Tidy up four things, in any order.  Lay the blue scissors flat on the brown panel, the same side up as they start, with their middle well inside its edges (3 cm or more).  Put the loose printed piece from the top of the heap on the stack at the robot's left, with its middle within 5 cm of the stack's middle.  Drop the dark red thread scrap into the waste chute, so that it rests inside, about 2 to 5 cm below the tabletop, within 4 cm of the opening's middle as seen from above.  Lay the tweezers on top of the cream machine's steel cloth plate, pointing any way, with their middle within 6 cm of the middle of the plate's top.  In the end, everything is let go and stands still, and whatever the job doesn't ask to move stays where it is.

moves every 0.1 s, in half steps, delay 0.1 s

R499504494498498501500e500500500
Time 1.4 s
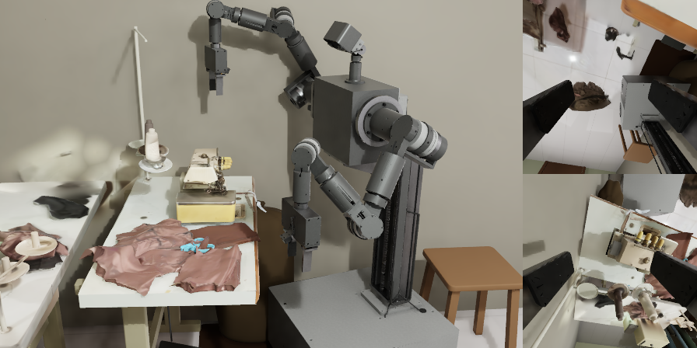C520 R455613782499600500534500406087e520552785 L525695594499600499463500593086e572666593

R493512479492494501500e500500500
R492526453484490503500e501500497
R494538426477484502500e507500495
R497544403470482502500e504500494
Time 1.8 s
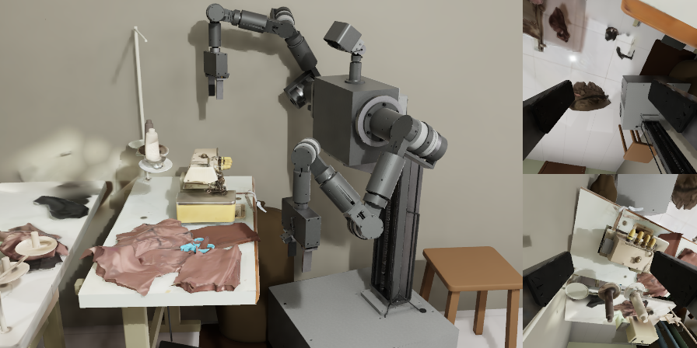C520 R455618773499600491540492409087e520552784 L525695594499600499463500593086e572666593

R502548379463482505500e510498493
R509548367459484505500e514498492
R517546355454486505500e513500490
R522540355454492505500e512500488
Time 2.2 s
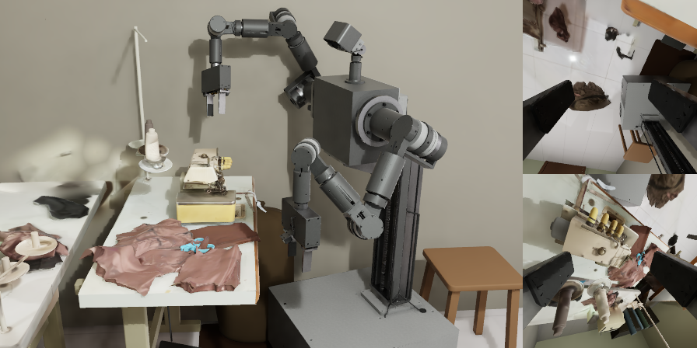C520 R457629746500593463552468421087e523552782 L525695594499600499463500593086e572666593

R529538356454500505500e517500488
R530536369458508503500e517498488
R527538388463518501500e515500489
R528544409470524500500e517500488
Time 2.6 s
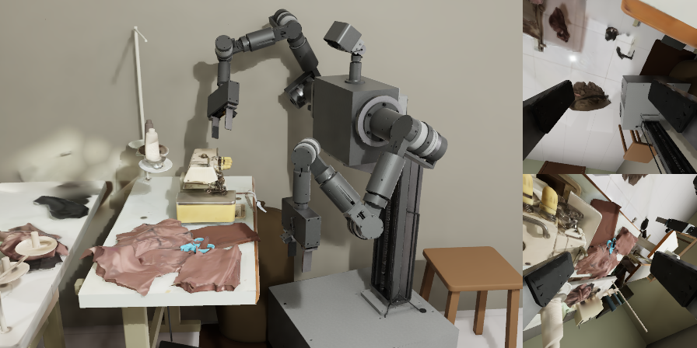C520 R465639712496573432551443436087e527552779 L525695594499600499463500593086e572666593

R528552435478528499500e517500488
R530564463488532497500e517500488
R533576490498536495500e518500490
R538586516506538493500e516500491
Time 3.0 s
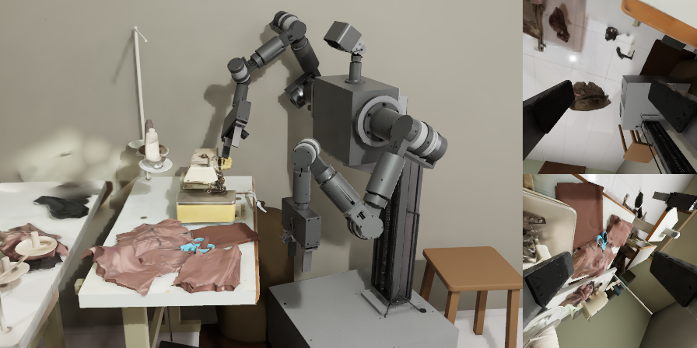C520 R472651703484566427537435433087e530552776 L525695594499600499463500593086e572666593

R540588541515536494500e515500494
R551592561520532491500e515500494
R553584571523526492500e512500493
R555578581526524491500e511500495
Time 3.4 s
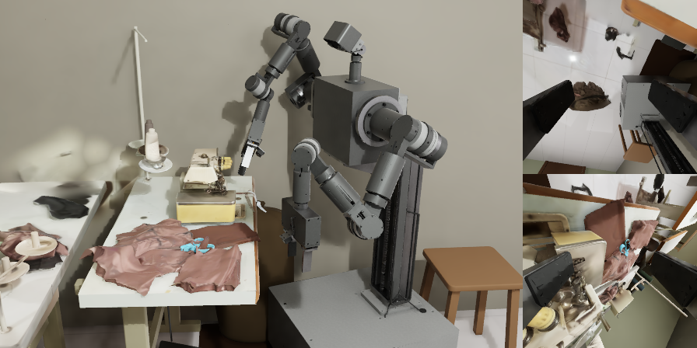C520 R484670712472575441515442420087e533552774 L525695594499600499463500593086e572666593

R551562576525520491500e507500497
R545548568521514493500e505500498
R531532552515510495500e504500498
R516518532510506498500e502500499
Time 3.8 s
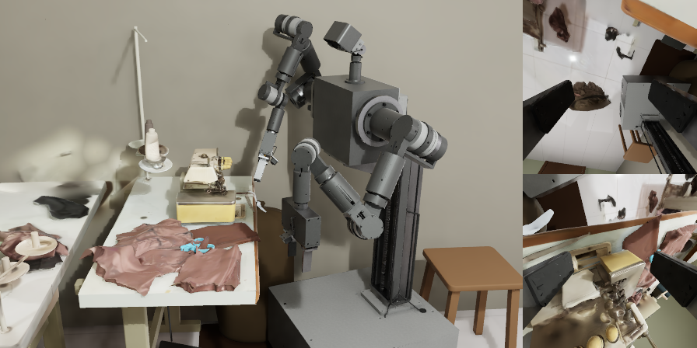C520 R495683727471586458501456410087e535553773 L525695594499600499463500593086e572666593

R501504513e501500502
R495498504
R495498502
R494498501
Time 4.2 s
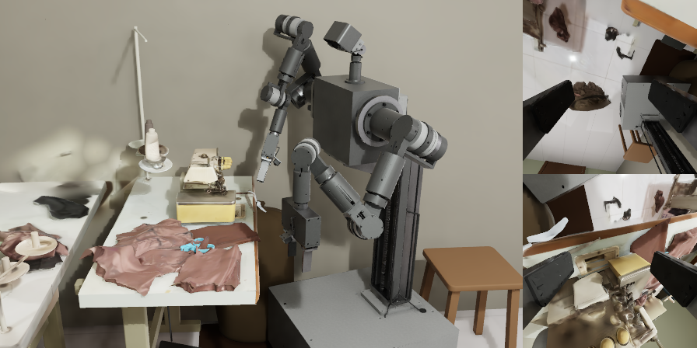C520 R497685730471587461499459409087e535553773 L525695594499600499463500593086e572666593

R492498501
R493498503
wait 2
R497500499e497500499
R499506498502504499500e492502497
R502514499505506496500e481506495
R504522498508508492500e472508495
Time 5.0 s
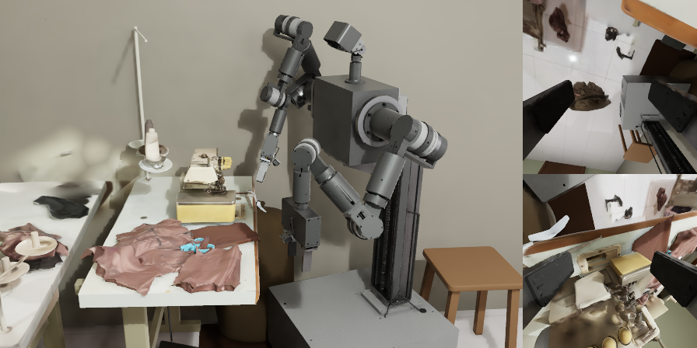C520 R497686730470588463497461408087e534553772 L525695594499600499463500593086e572666593

R504526494508510494500e462512493
R503528492508512494500e455516491
R503528492509522490500e447520493
R501528488509524492500e440526492
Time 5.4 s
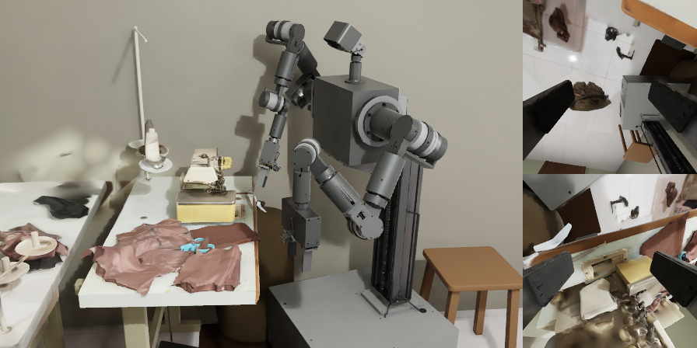C520 R497691729472592471486466407087e526556771 L525695594499600499463500593086e572666593

R498528486510522493500e435532491
R494526487509524496500e434538490
R493524490508534494500e435544491
R491522489509534496500e433550492
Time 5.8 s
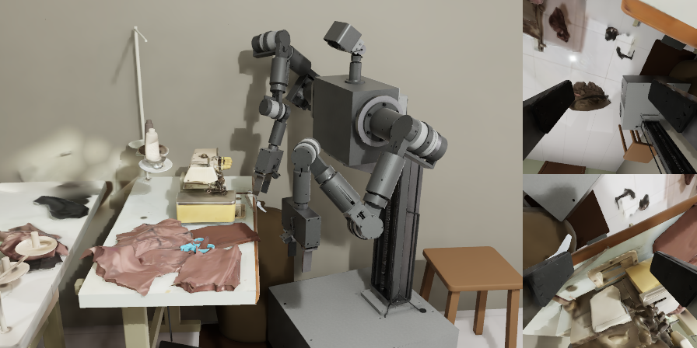C520 R496697726472594483466474410087e513563769 L525695594499600499463500593086e572666593

R489520496509540496500e436554493
R486518502509542496500e439558496
R484516509509544496500e445560498
R484516518510546498500e447564499
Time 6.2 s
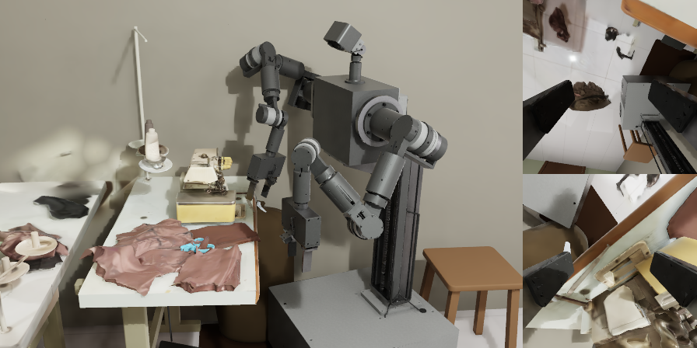C520 R493700726472596501436481425087e499576768 L525695594499600499463500593086e572666593

R484514529513546499500e454564499
R488516532514546498500e459566501
R491514539515544500500e463564501
R494514542515540500500e470560502
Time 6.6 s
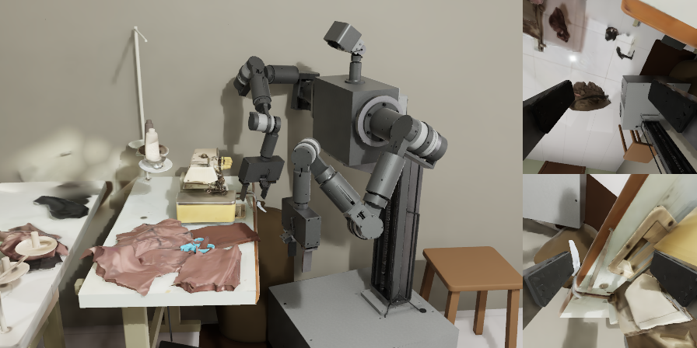C520 R490703731474595517416487447087e490588768 L525695594499600499463500593086e572666593

R496512541515536500500e476554504
R500508539514532498500e480546504
R501506532513524499500e486536504
R502506523509516500500e492526501
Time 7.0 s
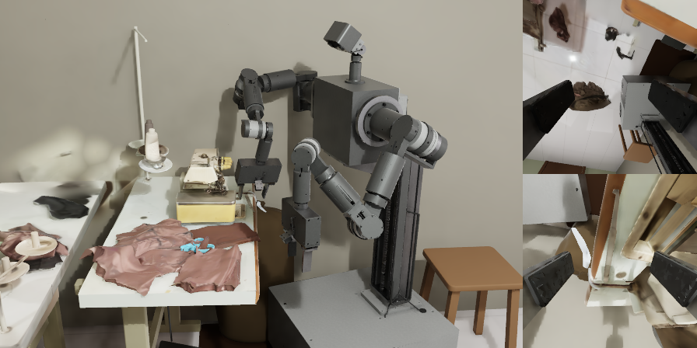C520 R489705740481592534405492471087e485599768 L525695594499600499463500593086e572666593

R504504514506510499500e495516502
R502502505e498506501
hold
hold
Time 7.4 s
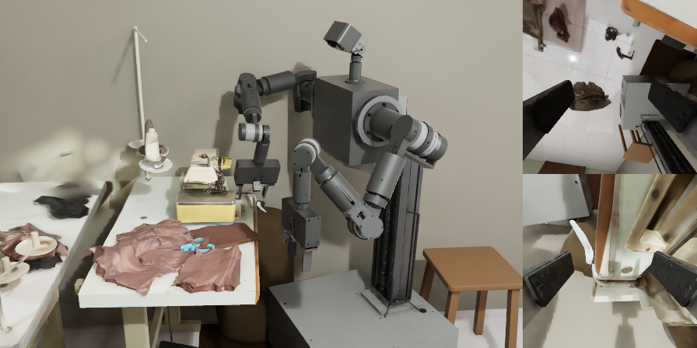C520 R489705742483591538403492476087e484602769 L525695594499600499463500593086e572666593

hold
hold
R498506501496500500460
R497510499493498499460
R497510499496498500466
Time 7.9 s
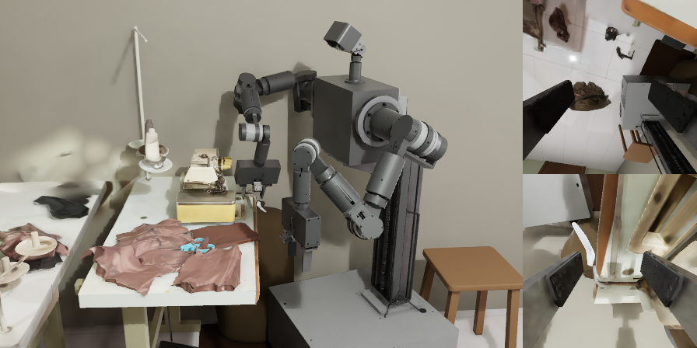C520 R489706742484592535403492475051e484602769 L525695594499600499463500593086e572666593

R497510499496500500479
R497510499496500500492
R497508499
R497508499496498502500
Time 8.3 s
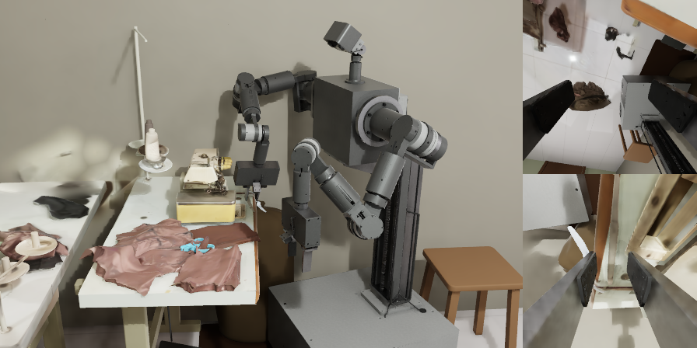C520 R489708741483593533403492475032e483602771 L525695594499600499463500593086e572666593

R497508499
R498506501497500499500
R498506501
R498506501
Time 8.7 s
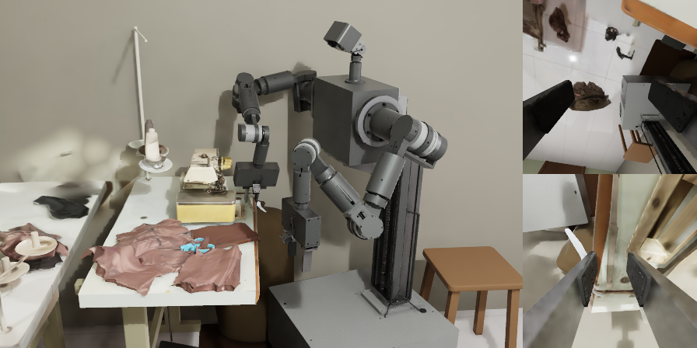C520 R488709741483594531404491475032e482602772 L525695594499600499463500593086e572666593

R500504500
R500504500
R500506500
R500506500
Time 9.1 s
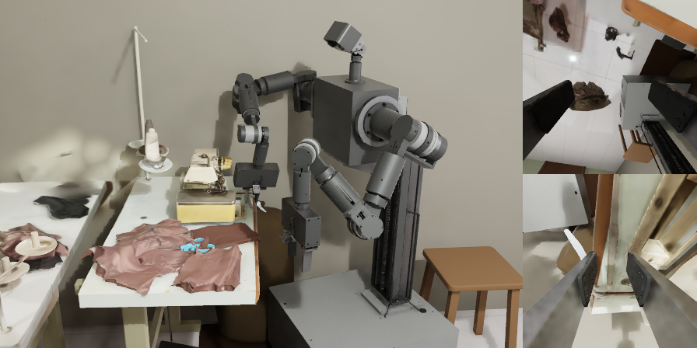C520 R488710741483594531404491475032e482603772 L525695594499600499463500593086e572666593

R500504500
R500504500
R500506500
R500506500
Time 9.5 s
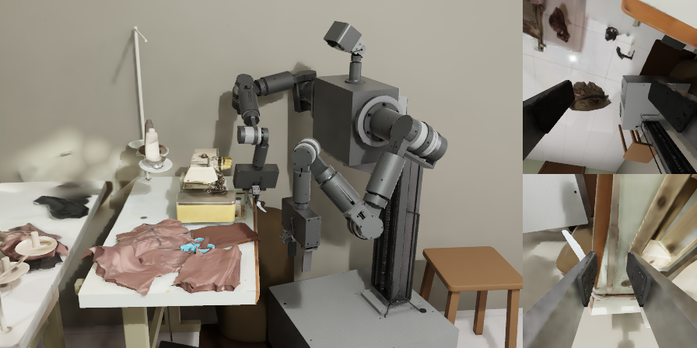C520 R488711741483594531404491475032e482604772 L525695594499600499463500593086e572666593

R500504500
hold
R500502500498500501469
R500500500498500501469
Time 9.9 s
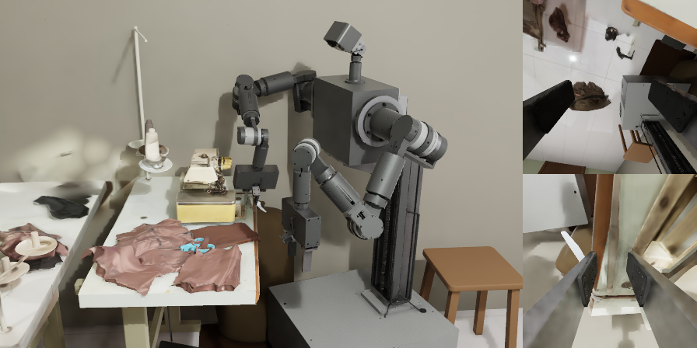C520 R488712741483594530404491475009e482604771 L525695594499600499463500593086e572666593

R500500500500500500491
R500502500500500500492
R500500500500500500492
R500500500500500500492
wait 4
R504488500
R509478500
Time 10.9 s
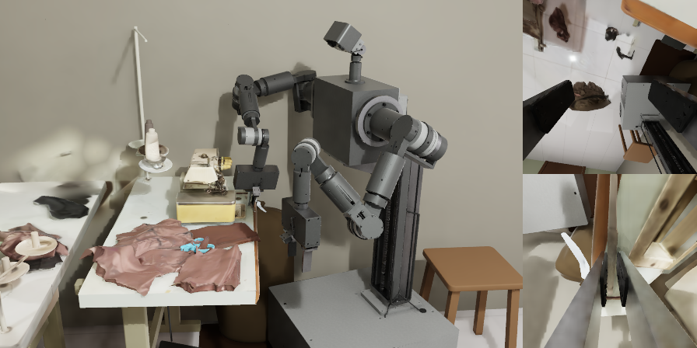C520 R488711741483594530404491475009e482603772 L525695594499600499463500593086e572666593

R511474500
R511474500
R507482501
R503492501
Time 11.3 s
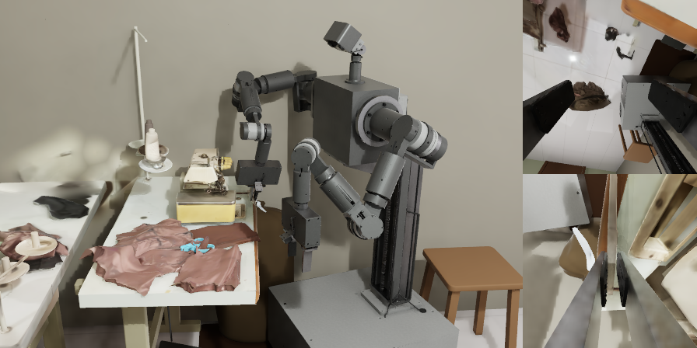C520 R490707741483594530404491475009e482600772 L525695594499600499463500593086e572666593

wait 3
R501498497500498500492e500498500
R501494493499492498492e502494499
R503490488498486496492e505486498
R507486482499480494492e509480496
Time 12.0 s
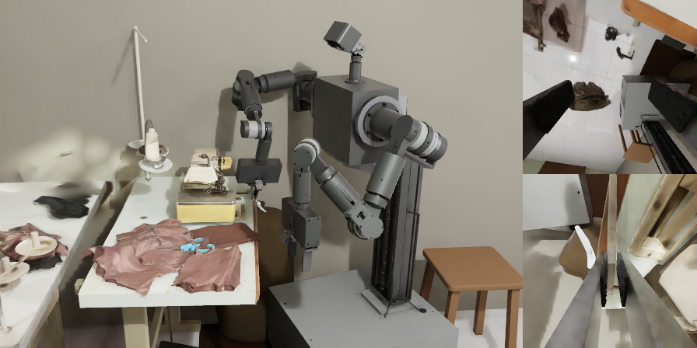C520 R491705740483594529405492470009e483598772 L525695594499600499463500593086e572666593

R507480477499474494492e512476493
R509476472497470493492e515470494
R513474470499466492492e516468493
R514470468499460492492e522464490
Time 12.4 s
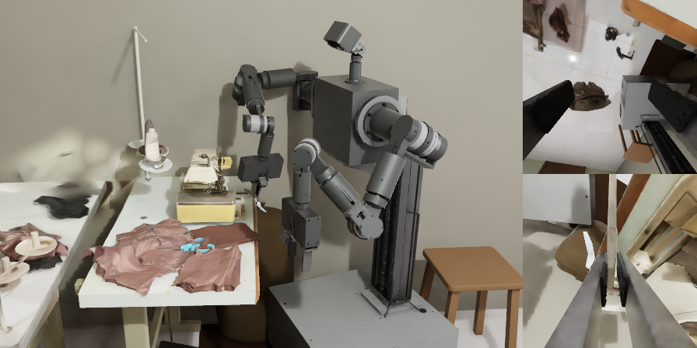C520 R493701735483595525412496452009e485593771 L525695594499600499463500593086e572666593

R517468464499456492492e525460491
R517468464499454492492e528460490
R519468463499452494492e531460491
R521466464500452496492e533460490
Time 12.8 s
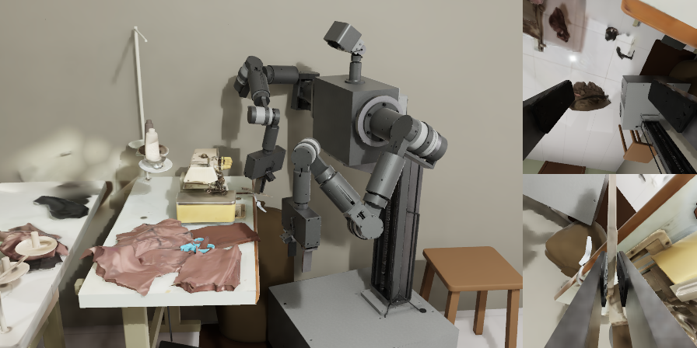C520 R497694727481597517437501423009e492584769 L525695594499600499463500593086e572666593

R524466465500450496492e534460492
R522468466500450496493e534460494
R521472469501452497493e534464494
R520474471501454497493e534468494
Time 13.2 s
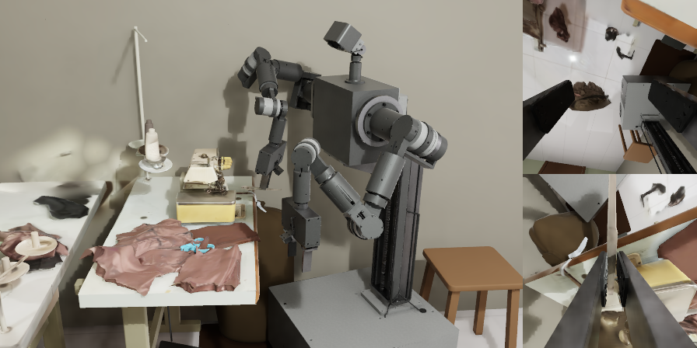C520 R501688721480597510466503406009e498577767 L525695594499600499463500593086e572666593

R520474471502456499493e535468495
R519476474500460500493e533472496
R518480477500462500493e531474497
R515482480501468502493e529480496
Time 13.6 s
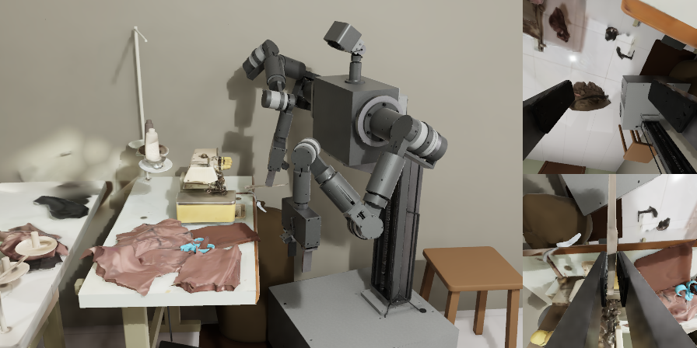C520 R506682715478597503502504400009e505570766 L525695594499600499463500593086e572666593

R514486483501472502493e524484496
R510490489503478501493e520488496
R508492492503484501492e514492498
R507496495501490502493e508494499
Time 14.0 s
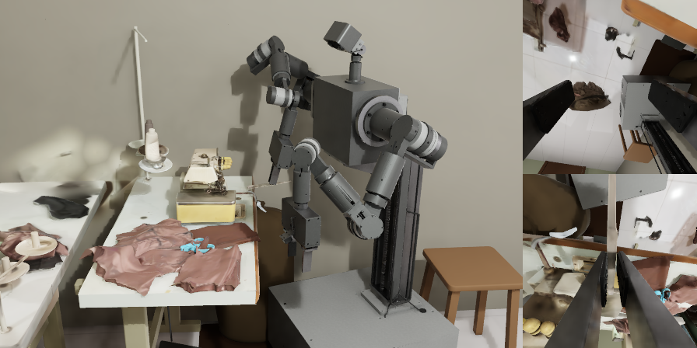C520 R508680712477597501517505402009e509568766 L525695594499600499463500593086e572666593

R501498497e503498501
hold
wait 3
R484500488496502500493e489508500
R438502458487508501493e464526503
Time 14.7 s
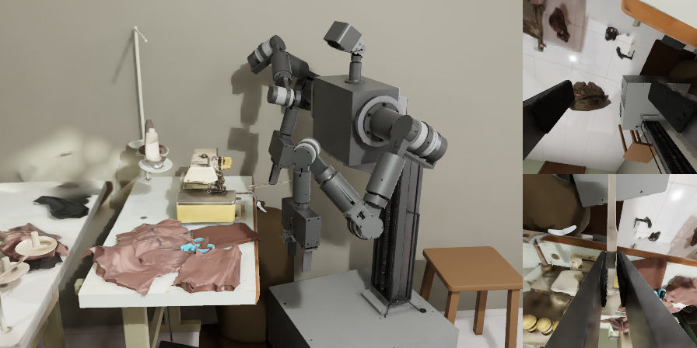C520 R508680711476597500520505402009e509568765 L525695594499600499463500593086e572666593

R380510435483516505493e440552502
R336524441482524508493e425570504
R318538469484528509493e426578511
R337544497491524510493e439572511
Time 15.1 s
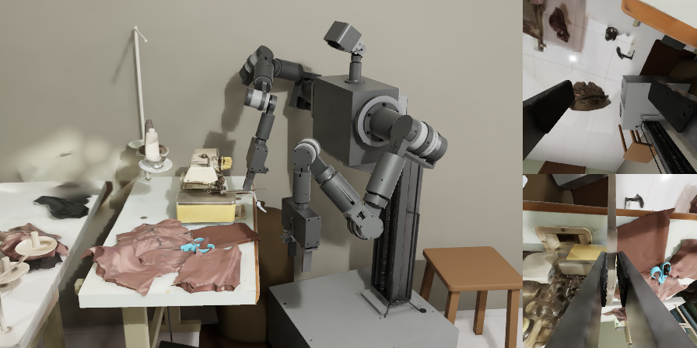C520 R475683699470595491504491400009e497579766 L525695594499600499463500593086e572666593

R396536511496516506493e462548508
R462516508499506503493e486520504
R494504501
hold
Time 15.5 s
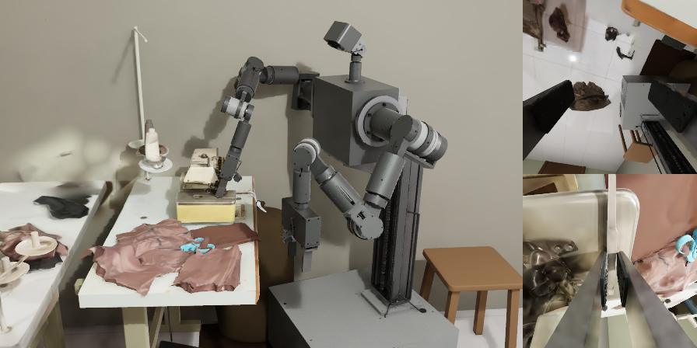C520 R461688700466594491497490401009e491587768 L525695594499600499463500593086e572666593

hold
hold
hold
R502500499500500500514
R500500500500500500512
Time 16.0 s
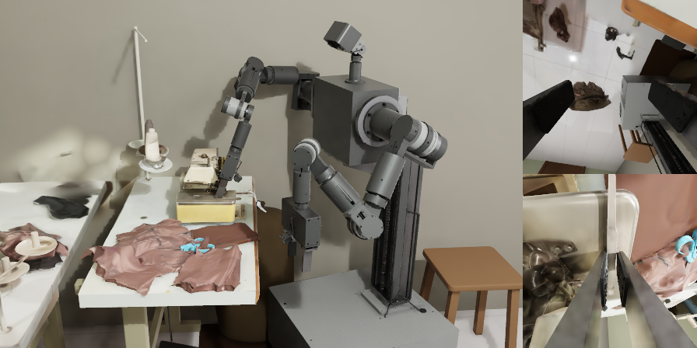C520 R461688700466594491497490401013e491587768 L525695594499600499463500593086e572666593

hold
hold
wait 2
R501490502
R502482499
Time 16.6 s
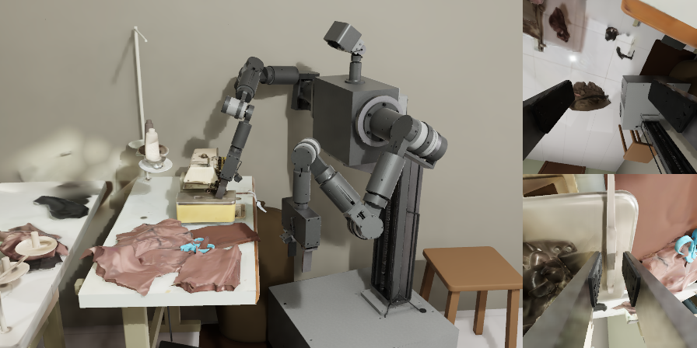C520 R462688700466594491497490401021e491587768 L525695594499600499463500593086e572666593

R506480499500500500523
R512478501500500500523
R507486501500500500507
R502496499
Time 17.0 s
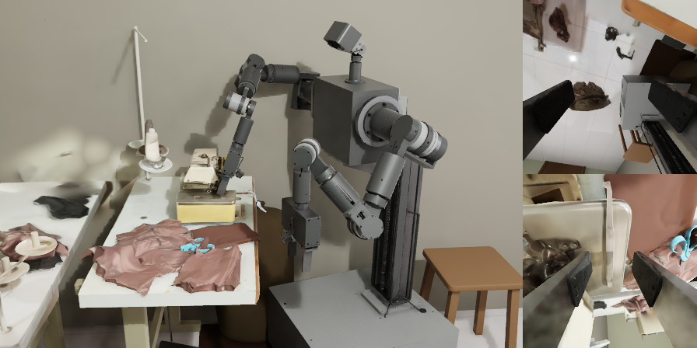C520 R463684700466593491498490401044e492584768 L525695594499600499463500593086e572666593

hold
hold
R531484510507490497500e506484504
R601450541526468491500e526450508
R649426570538452488500e542428512
